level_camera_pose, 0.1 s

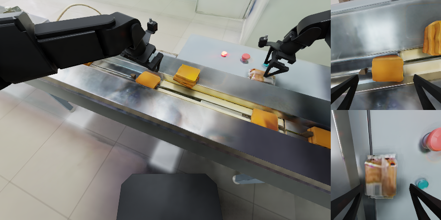R 438 402 445, -13 99 4, 39 1 92, 85. L -73 352 410, 17 94 29, 84 2 -54, 99. Base. Camera 458, 0 86 51, 100 0 0
R609600361487599504539501592085 L482588353517594529584502446099 B500500500

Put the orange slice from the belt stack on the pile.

R609600361487599504539501592087 L483591351519594529583500444100
